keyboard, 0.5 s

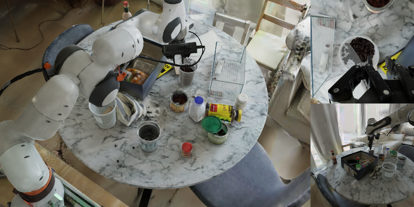R 108 1118 1029, 12 99 0, -99 12 0, 31. Camera 1266, 0 82 58, 100 0 0

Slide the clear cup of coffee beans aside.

> d1 f23
